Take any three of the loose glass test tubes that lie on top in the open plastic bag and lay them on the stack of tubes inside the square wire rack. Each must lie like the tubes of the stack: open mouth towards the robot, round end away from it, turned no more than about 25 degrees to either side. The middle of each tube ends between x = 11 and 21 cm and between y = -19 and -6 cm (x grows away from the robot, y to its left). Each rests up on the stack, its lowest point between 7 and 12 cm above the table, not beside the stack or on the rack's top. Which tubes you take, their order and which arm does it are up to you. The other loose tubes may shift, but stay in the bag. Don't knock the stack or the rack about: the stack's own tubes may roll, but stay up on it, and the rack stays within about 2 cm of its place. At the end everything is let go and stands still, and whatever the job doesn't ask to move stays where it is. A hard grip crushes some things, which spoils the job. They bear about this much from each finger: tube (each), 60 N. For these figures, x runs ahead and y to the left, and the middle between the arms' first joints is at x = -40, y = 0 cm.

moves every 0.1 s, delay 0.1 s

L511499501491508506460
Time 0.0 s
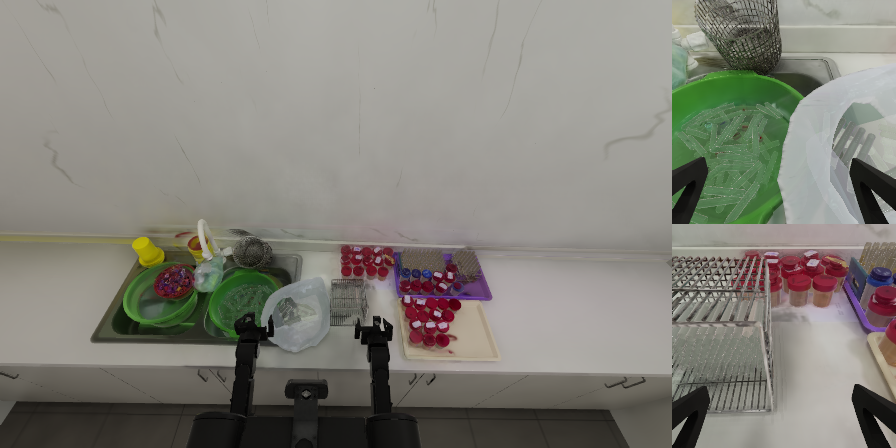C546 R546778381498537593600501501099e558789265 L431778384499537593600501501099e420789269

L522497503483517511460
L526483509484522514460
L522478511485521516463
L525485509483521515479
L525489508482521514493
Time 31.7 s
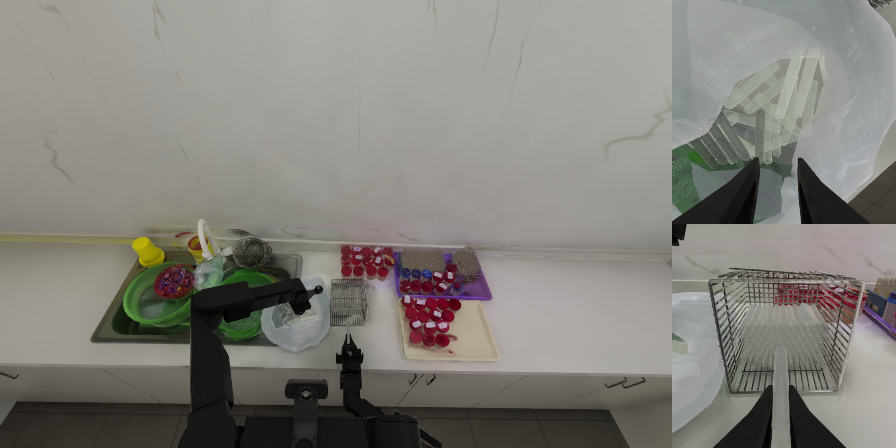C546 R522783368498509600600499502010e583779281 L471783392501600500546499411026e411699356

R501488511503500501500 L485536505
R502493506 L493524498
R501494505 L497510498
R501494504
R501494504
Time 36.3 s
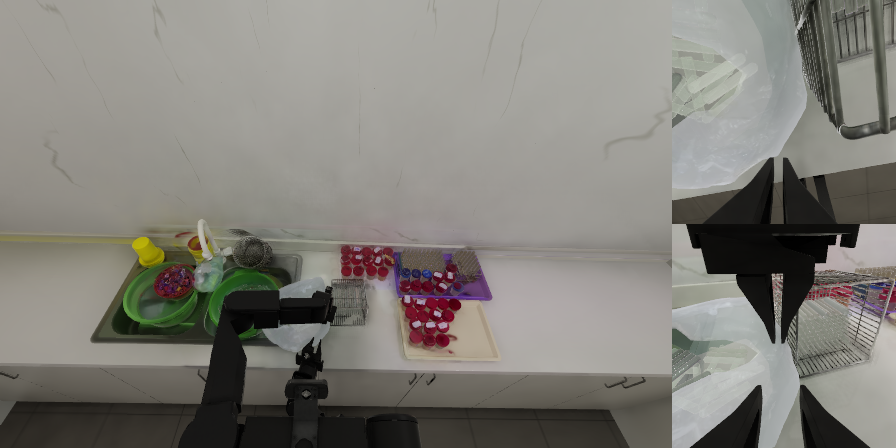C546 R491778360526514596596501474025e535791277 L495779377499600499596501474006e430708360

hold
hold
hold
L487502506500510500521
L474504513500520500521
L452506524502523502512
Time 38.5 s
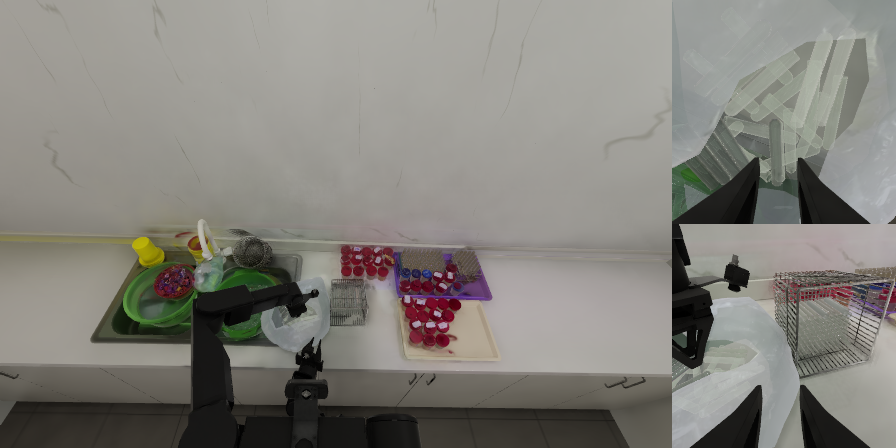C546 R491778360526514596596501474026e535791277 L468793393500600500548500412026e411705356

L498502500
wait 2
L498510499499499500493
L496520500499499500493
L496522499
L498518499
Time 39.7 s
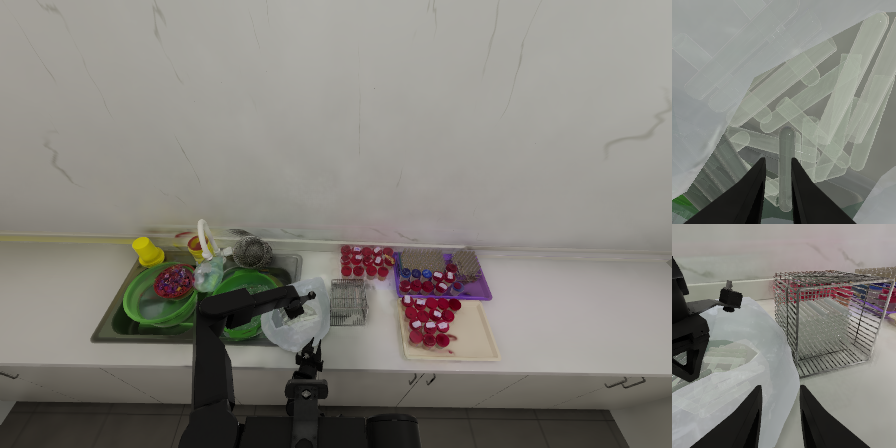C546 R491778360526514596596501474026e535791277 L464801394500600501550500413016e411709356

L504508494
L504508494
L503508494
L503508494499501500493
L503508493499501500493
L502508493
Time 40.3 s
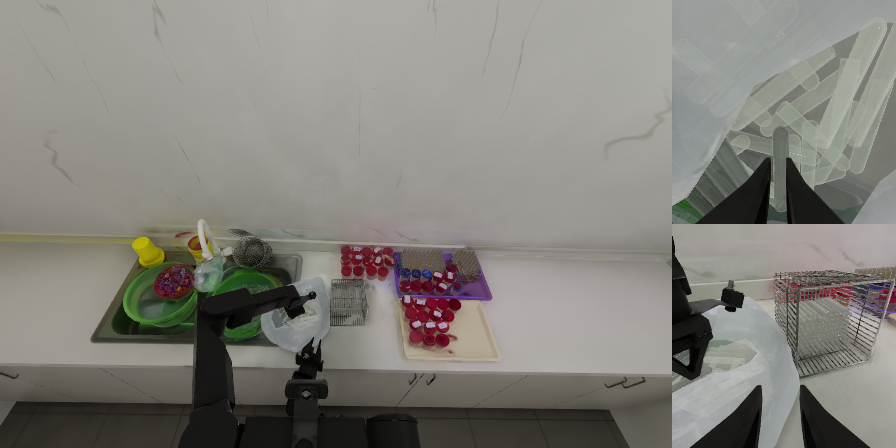C546 R491778360526514596596501474026e535791277 L465801395500600501550501413009e412709356

L502507493
L502507493
L502507493
L503496492498499500500
L503486492498497500500
L516468487498488499500
L528453486500480498500e494488499
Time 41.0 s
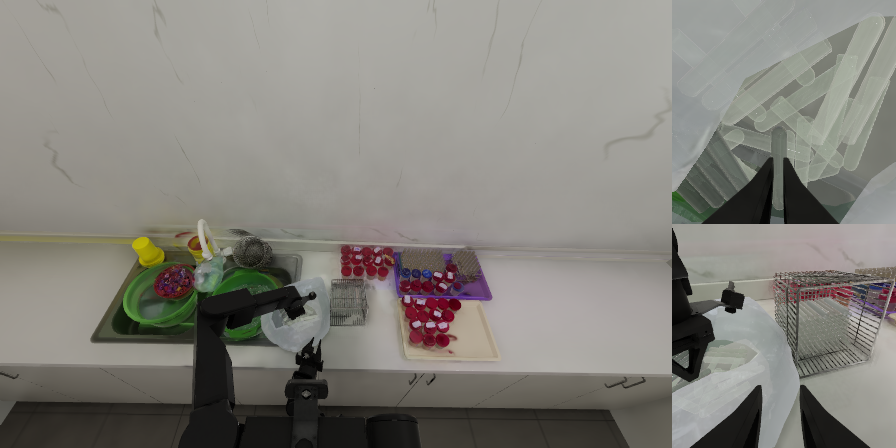C546 R491778360526514596596501474026e535791277 L465801392497600498556500417006e412709356

L544447484503479496500e502488502
L551453479502476496500
L558465472501477497500
L569470469501478496500
L558479472501483496500
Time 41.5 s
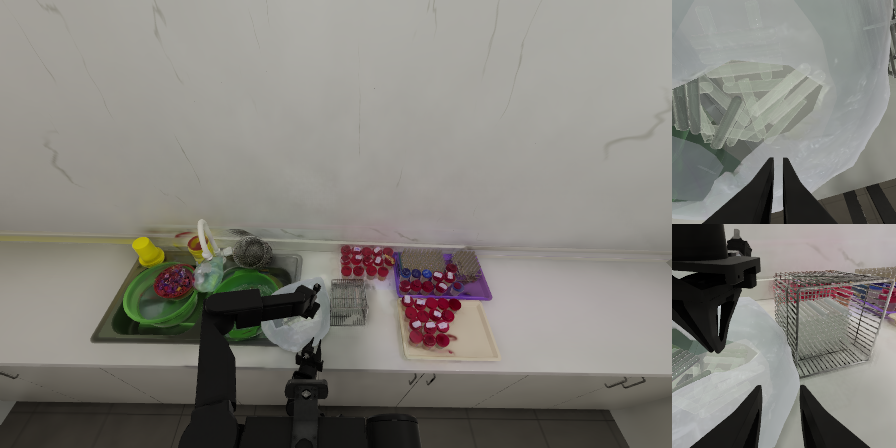C546 R491778360526514596596501474026e535791277 L481783384496600499591503458006e418707358

L545488478500488497500
L523496485498494498500
L513496494
L505494499
L504493500
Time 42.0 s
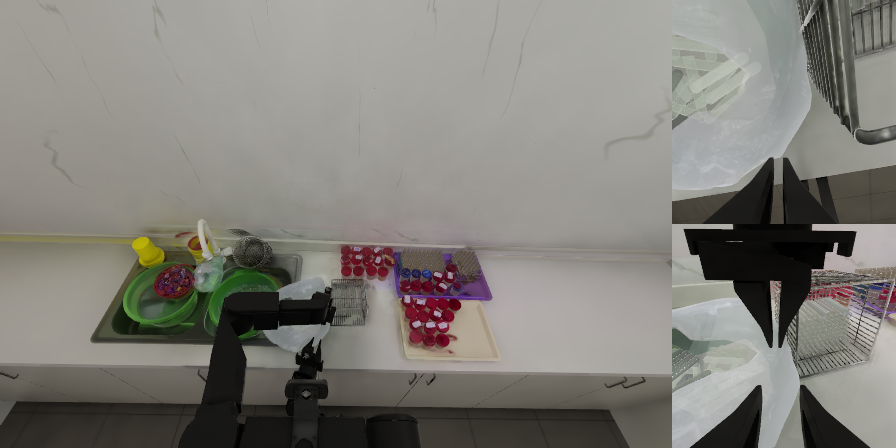C546 R491778360526514596596501474026e535791277 L494781377498600499596502473006e430710360

L504493500
L504494500
L503495500
L502497500
L501498499
L501498499
L501498499
hold
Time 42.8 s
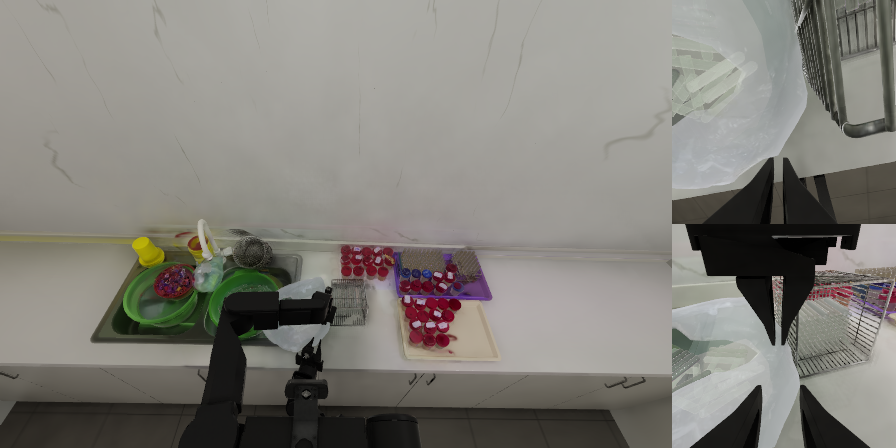C546 R491778360526514596596501474026e535791277 L495780377499600498596501473006e429710360

hold
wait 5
L487502507500509500521
L475504514500518500521
L451507524501520502512
L441510529501523503500
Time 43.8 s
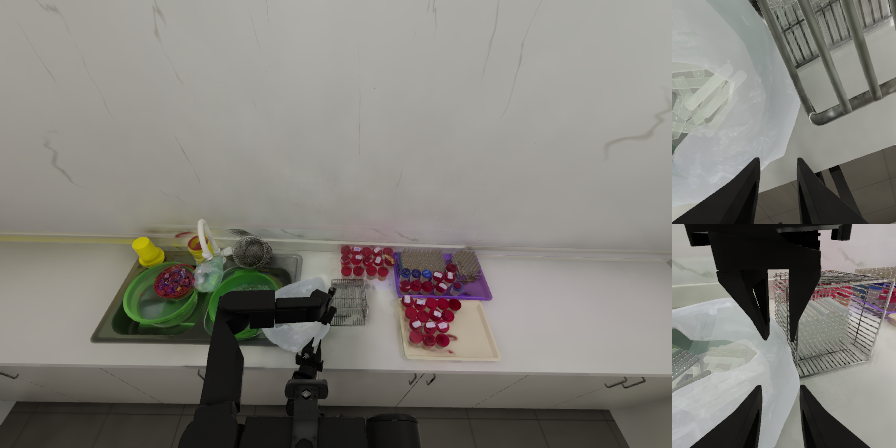C546 R491778360526514596596501474026e535791277 L494779378502600498587497452026e425707359

L440511531501524503500
L441511533502523503500
L447518530502518503500
L453525526501513503500
L469532516500505503500
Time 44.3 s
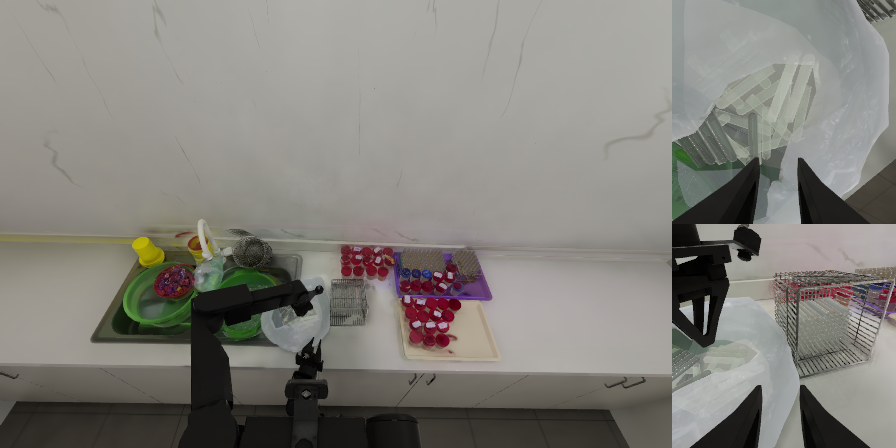C546 R491778360526514596596501474026e535791277 L473784390502600499553498415026e409703356

L478535510500497503500
L486528500498498502500
L490517498498498502500
L492506502
L493505502
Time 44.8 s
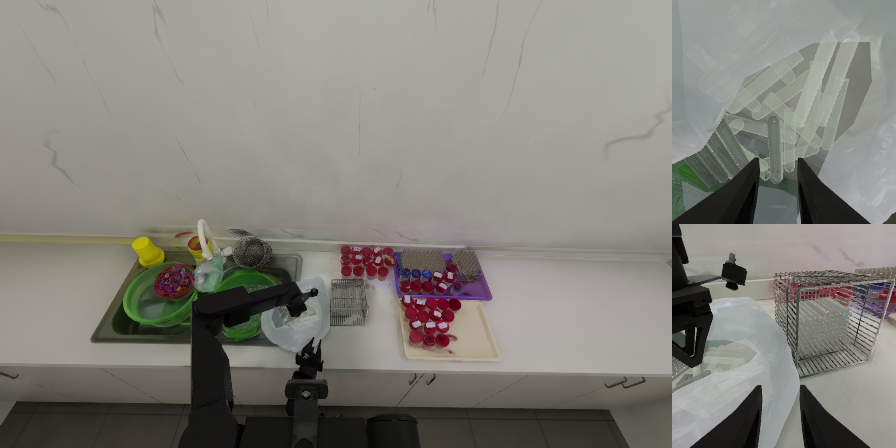C546 R491778360526514596596501474026e535791277 L468792393501600499551499414026e409706355

L493505502
L493505502
L494504502
L496503501
L498503500
L499502499
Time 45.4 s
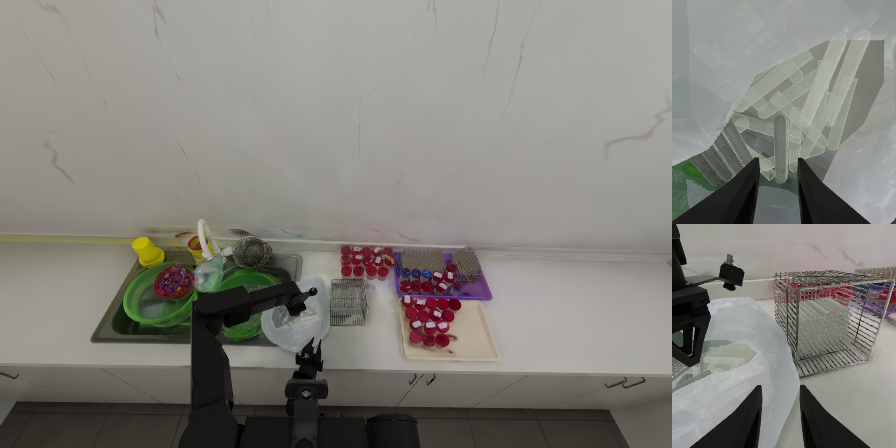C546 R491778360526514596596501474026e535791277 L467793394500600500552499415026e409706355

L499502499
L499502499
hold
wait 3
L500509500500500500493
L500519500500500501493
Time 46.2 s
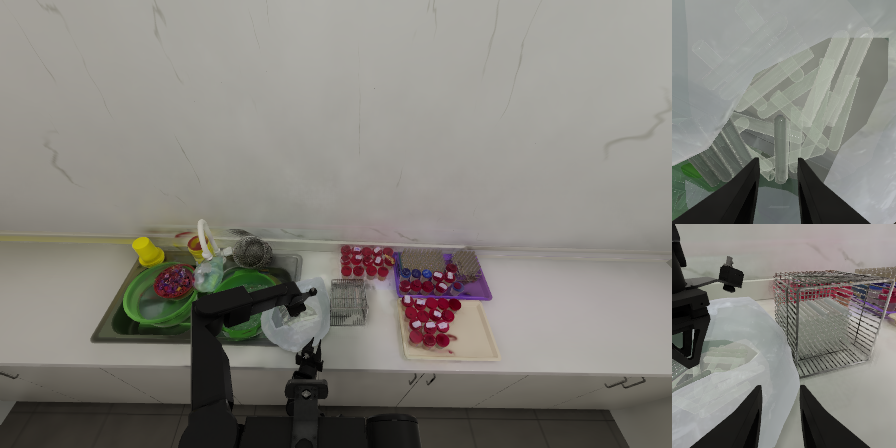C546 R491778360526514596596501474026e535791277 L466794394500600500552500415025e409707355

L499522498
L503518498
L506512500
L505511501
L504507499
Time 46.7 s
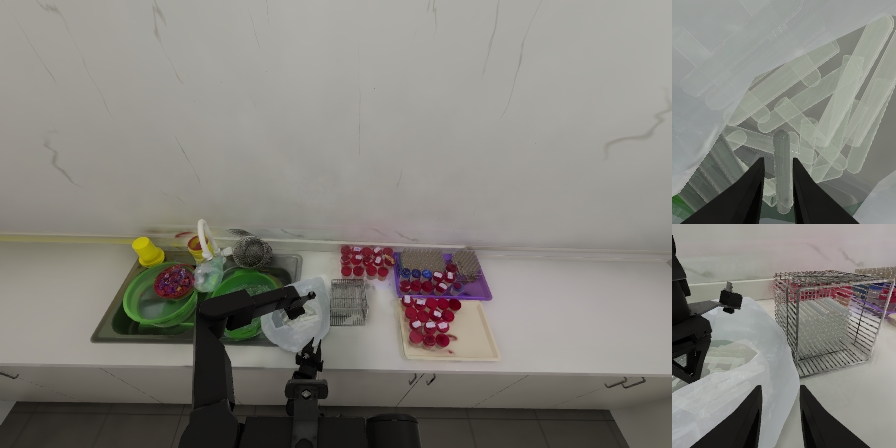C546 R491778360526514596596501474026e535791277 L464802394499600500553500415019e411711355

L505502499
L506499499
L506499499
L506499499
L506499499
L505499500
L502499500
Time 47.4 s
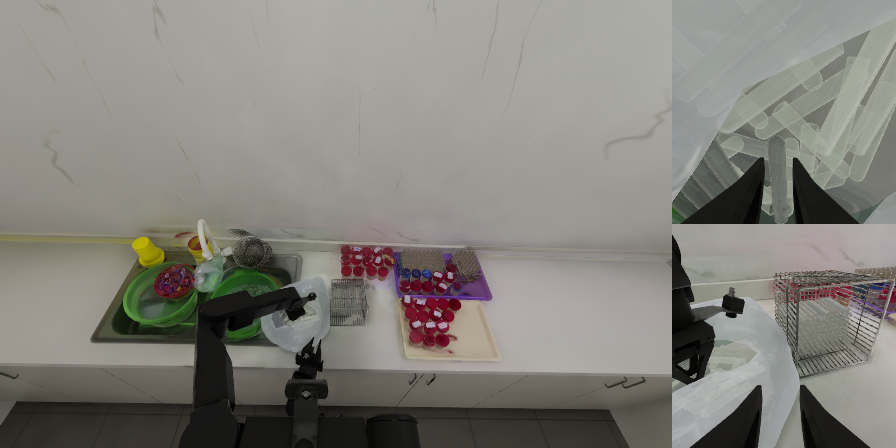C546 R491778360526514596596501474026e535791277 L465803394499600499553500415019e412712356

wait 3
L499499501500498499500
L498498502500497499500
L498498502500497500487
L499499501500498500487
hold
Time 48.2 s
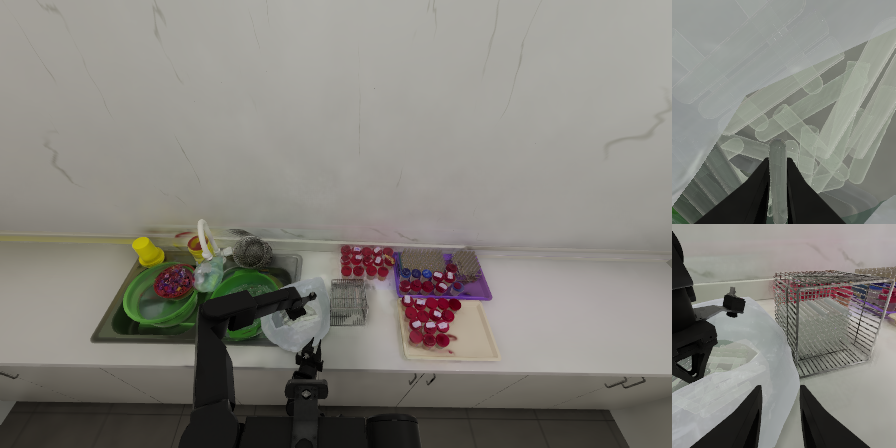C546 R491778360526514596596501474026e535791277 L465803394499600500554500416010e412712356

hold
hold
hold
L500499500500500499504
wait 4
L500489500500498500500
L500478500500496500500
L512464493501489500500
L524453490502481500500
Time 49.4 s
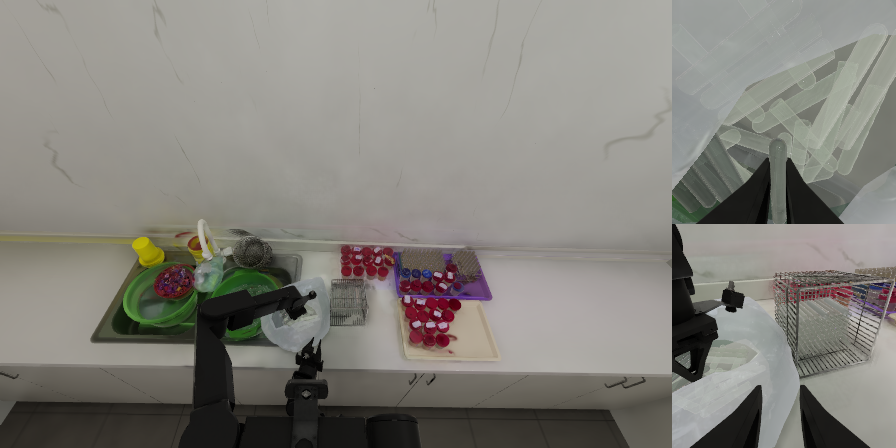C546 R491778360526514596596501474026e535791277 L466799393498600498562500421010e412711356

L542455479501481498500
L550463473500480498500
L560474468500481498500
L564478467501481498500
L553487471500485498500
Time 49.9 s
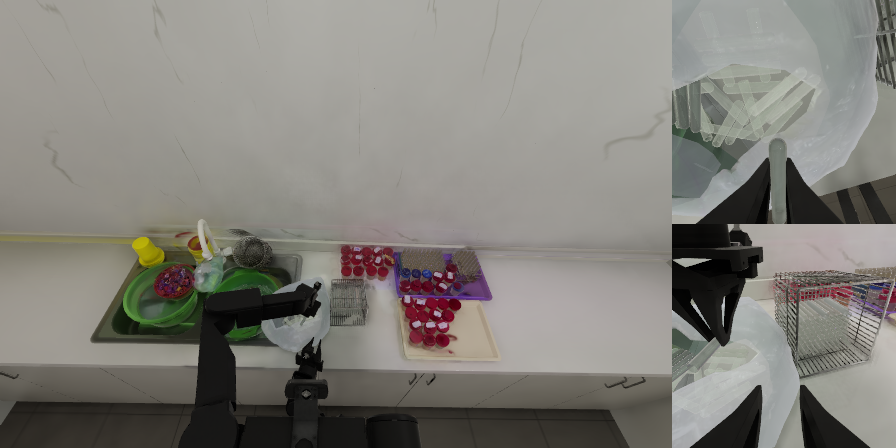C546 R491778360526514596596501474026e535791277 L482782385497600499592502460010e418707358

L543494477500490498500
L522502485499494499500
L511503491
L503501497
L502500497
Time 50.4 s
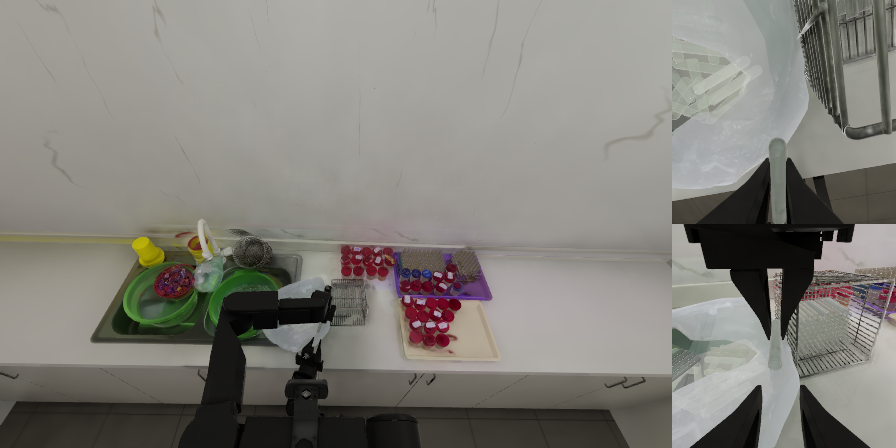C546 R491778360526514596596501474026e535791277 L495779378499600499597501474010e429709360

L502501497
L502500497
L502501498
L502501498
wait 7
R501500507
R501501514
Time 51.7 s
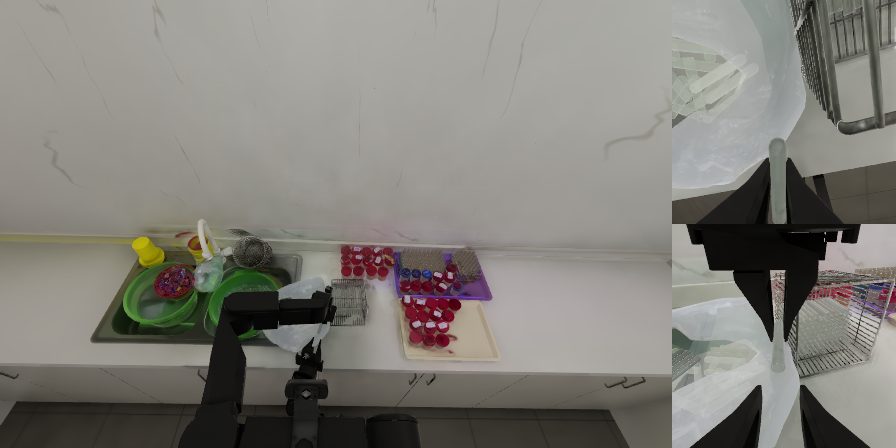C546 R491778360526514596596501474026e535791278 L495779377499600499596500474010e429710360

R503500520
R505497523
R505498518
R505499513 Le502493501
R504500508500500499482e507498513 Le502493501
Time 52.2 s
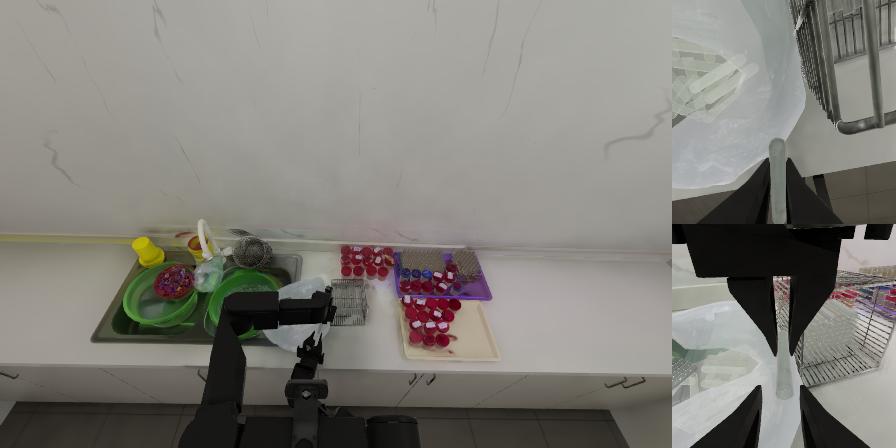C546 R492778367526515595596502473026e535790283 L496779377500600498597499474010e429710360

R504500506500500499482e507498510 L498498503
R502498505501499498492 L499496503
R500501503
R500501502
R500501502
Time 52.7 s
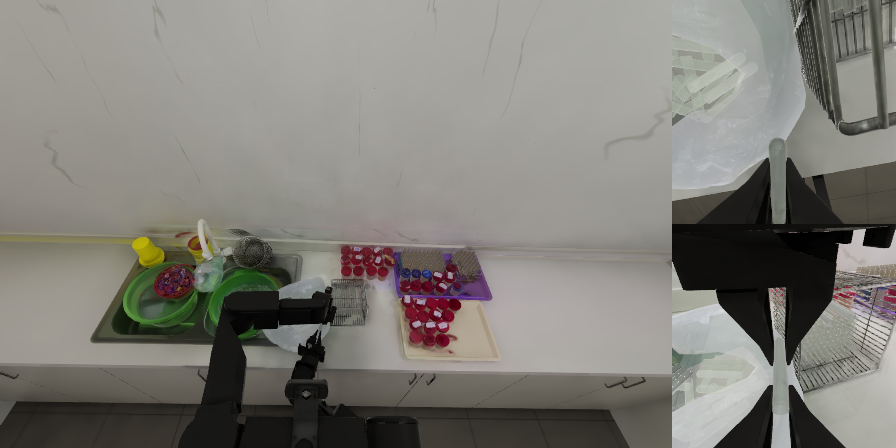C546 R493778368527515595596502472010e536790285 L496779377499600499596500474010e430709360

R500501502
hold
L500500500500500500518
L500501500500500500518
L500500500500500500512
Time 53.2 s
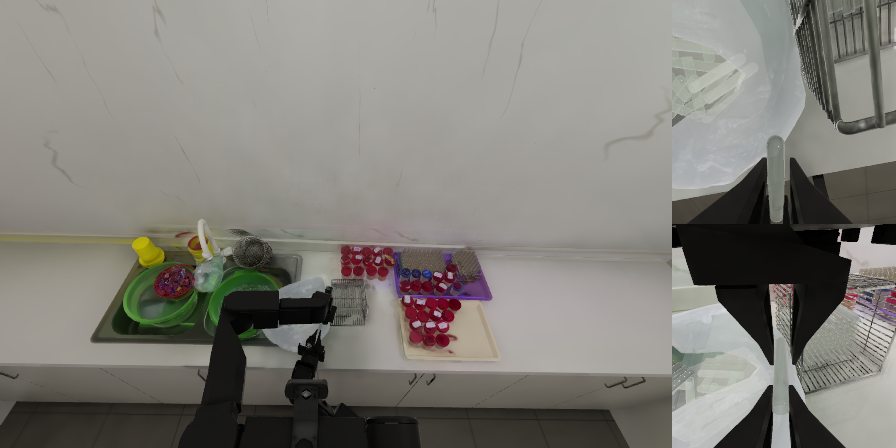C546 R493778369526515595596501473010e536790286 L496779377500600499596500474021e430708360

R503498500
R502498500
R502498500
R501497500
R501501498 L495488500
R501506496 L491475500
R508509495500497500500 L472475502
R515508494501493499500 L452484504
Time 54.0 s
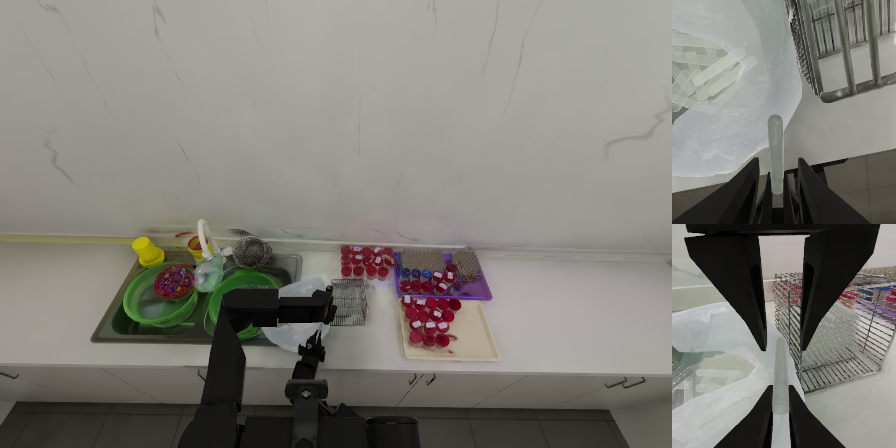C546 R493780369526514596596501474010e539789286 L495774376499600499596500471027e427704360

R533501493503489499500 L439496502
R541495492504486501500 L443498500
R548490493506485501500 L456498498
R547489494505484501500 L464499499
R530491503503490501500 L481500499
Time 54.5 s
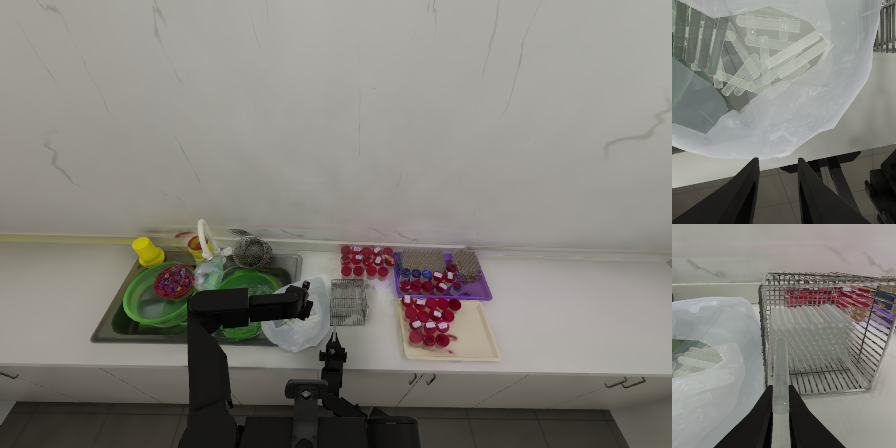C546 R510782368502509600600500498010e567785286 L472770377500600499596499473027e407700355

R516493512e514494497 L490500500e495492498
R497497509500500503500e493503499 L495500500e499492499
R497499503 L495499501
R498501500 L496501501
R498501500 L496502500
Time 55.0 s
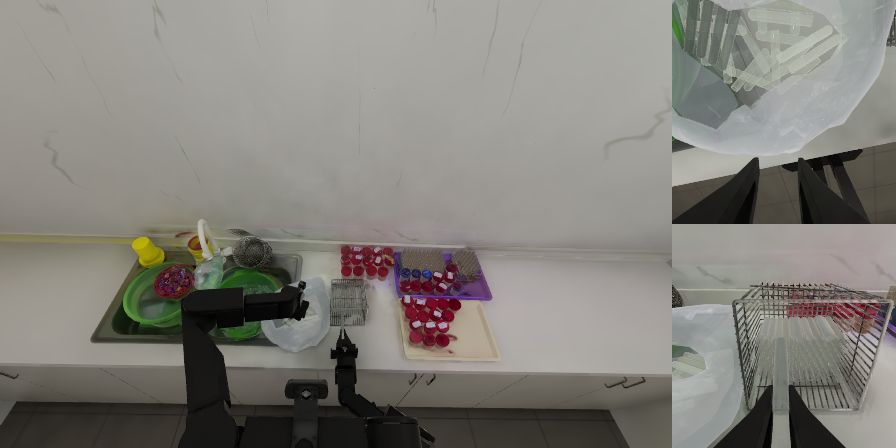C546 R516780371496507600600500504010e578781285 L470770377500600499596500473027e405697354

R498501500 L496502499
R498501500 L497501500
R499502500 L497501500
L498501500
R500502500
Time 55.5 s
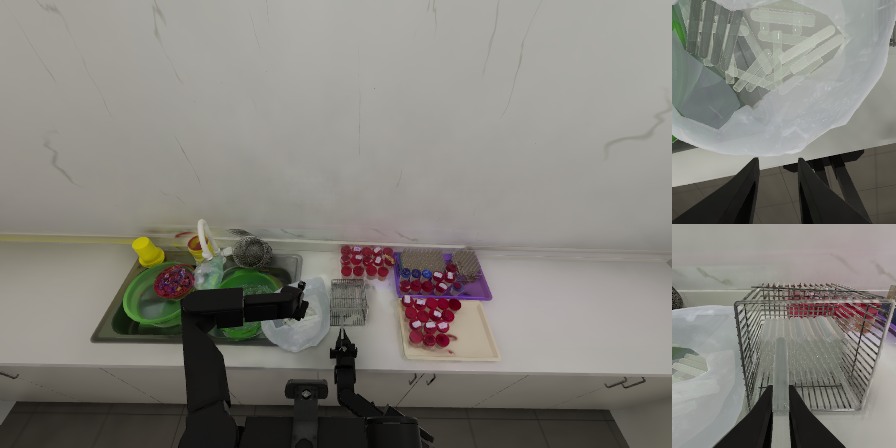C546 R516780371497507600600501503010e578781285 L469770377500600499596500473027e404697354

hold
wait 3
R500503510499500500500
R499505521498500500500
R499502534499500499500
R500499541500500499500
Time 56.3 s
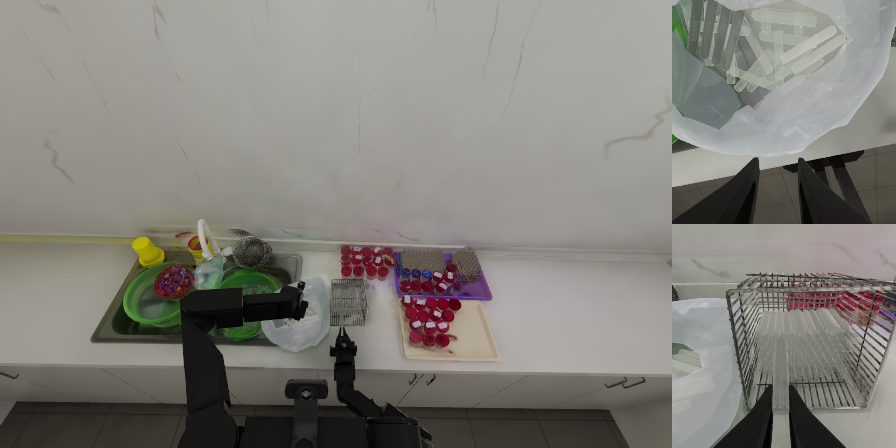C546 R516783375497510599600501503010e576781287 L469770377500600499596500473027e404697354

R501499541
R501499539
R500499535
R501498532
R501499524
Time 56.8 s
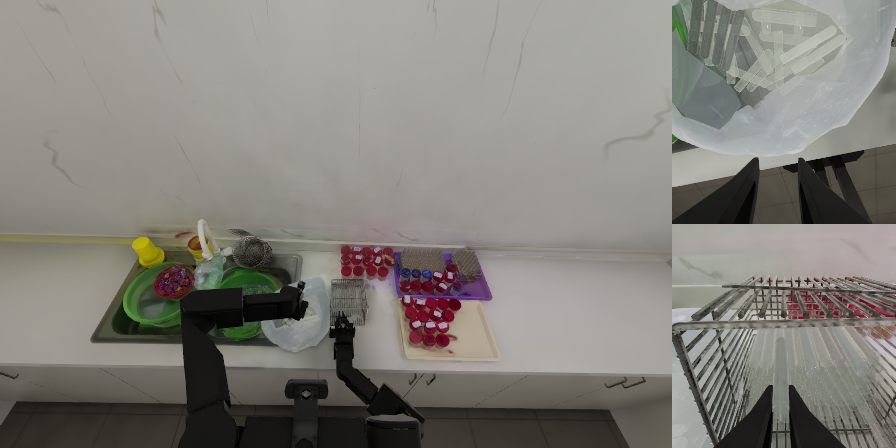C546 R515784393497511599600501503010e573780298 L469770377500600499596500473027e404697354

R500500519e492500508
R499502513e493501504
R501504509
R501502505
R500501504
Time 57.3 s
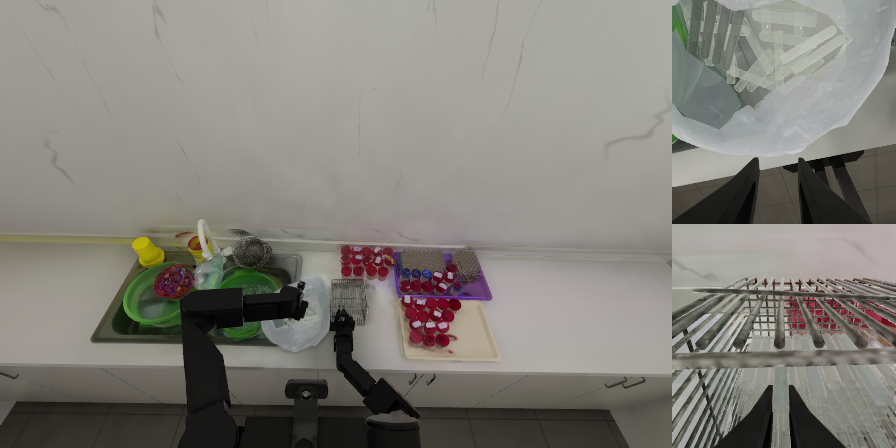C546 R515785399497510600600501503010e570779302 L469770377500600499596500473027e404697354

R499501502499500500510
R499501502499500500510
R499499502500500500507
R499497502
R499497502
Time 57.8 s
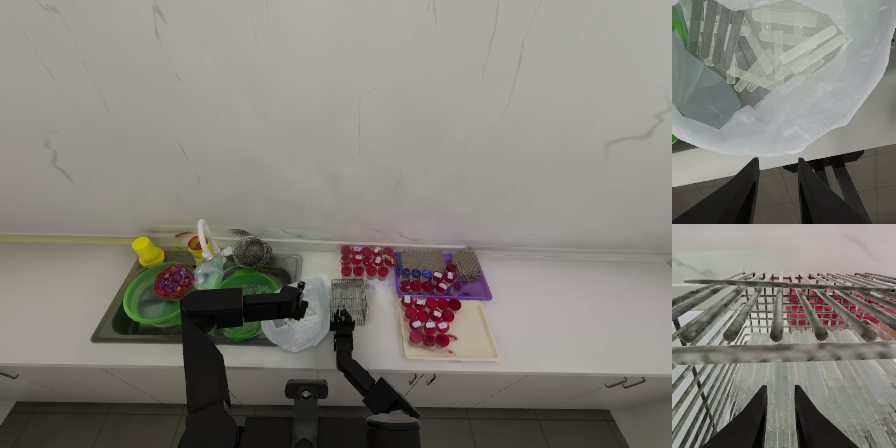C546 R515786400498511599600501502018e570779302 L469770377500600499596500473027e404697354

R499497501
R500498489
R500498477
R500496458
R499501441
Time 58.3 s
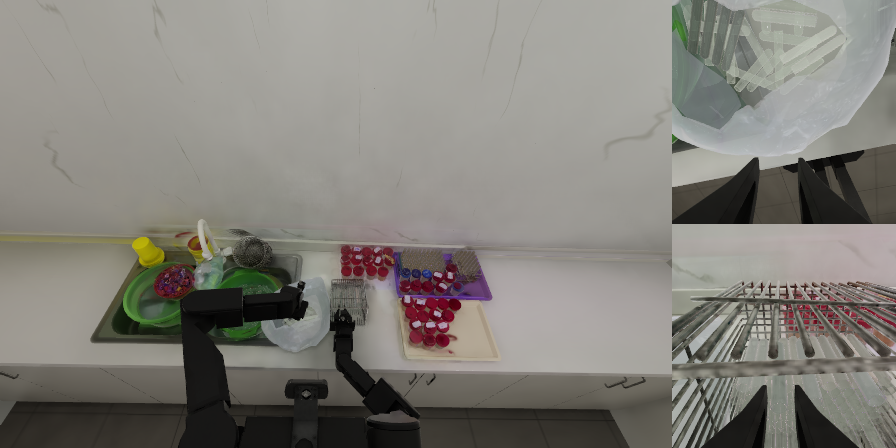C546 R516784397499509600600501501018e570780300 L469770377500600499596500473027e404697354

R501498437
R501489440
R500484453501497501531e512503466
R500486463500497501531e509502471
R502493478499499501518
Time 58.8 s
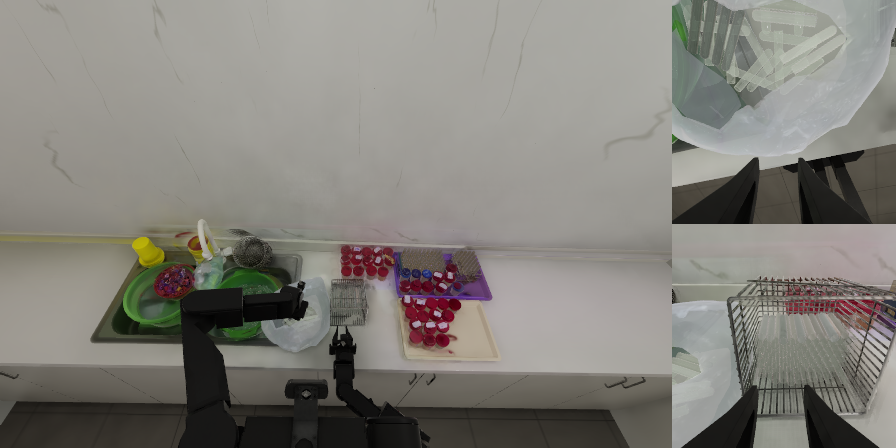C546 R515781373498510599600500502039e575782285 L469770377500600499596500473027e404697354

R504494489
R504498494
R504499494
R504499494
R504499494
R503500495
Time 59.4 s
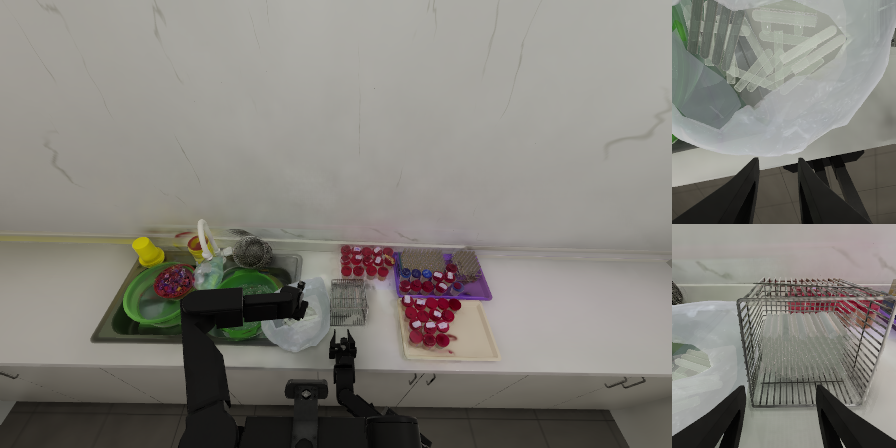C546 R515780370497511599600501503048e576783282 L469770377500600499596500473027e404697354

R501500496
hold
hold
hold
hold
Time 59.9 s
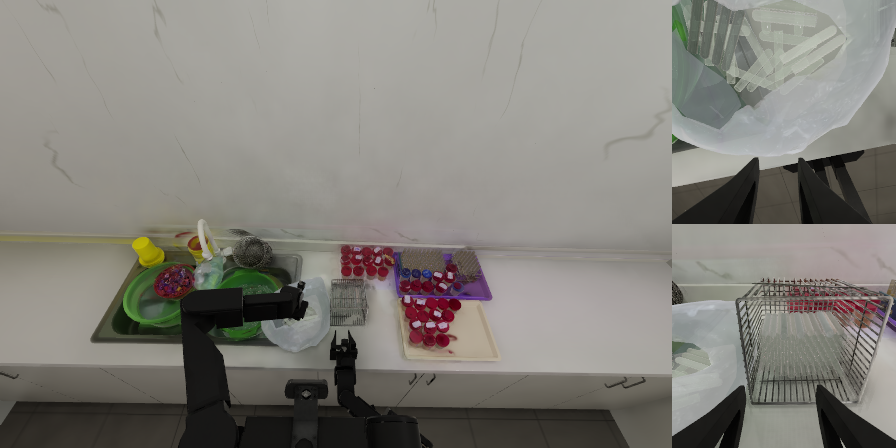C546 R516779369497511599600501503048e577782281 L469770377500600499596500473027e404697354

hold
hold
hold
hold
hold
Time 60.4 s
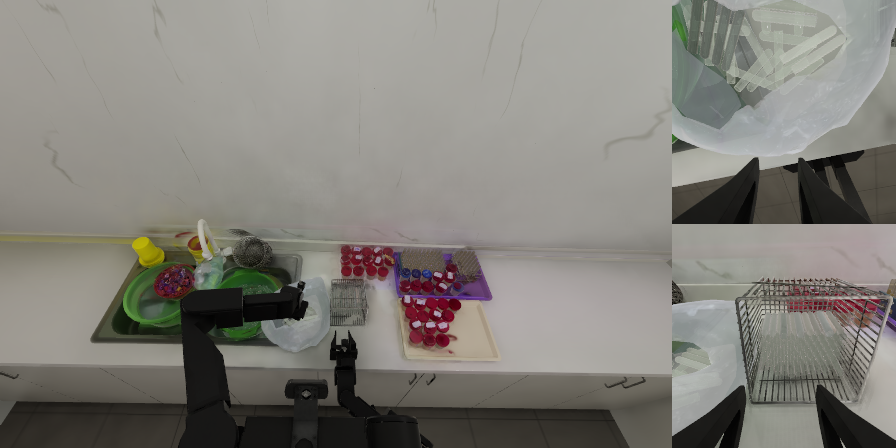C546 R516779369497511599600500503048e577782281 L469770377500600499596500473027e404697354

hold
hold
hold
hold
hold
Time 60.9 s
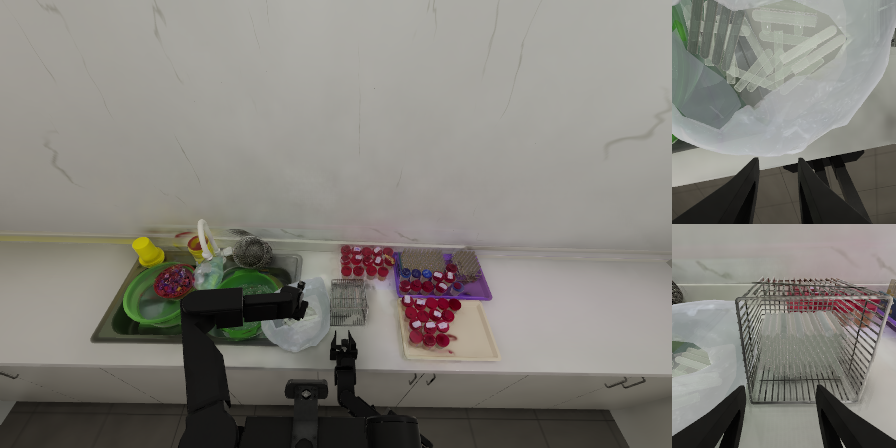C546 R516779369497511599600500503048e577782281 L469770377500600499596500473027e404697354

done
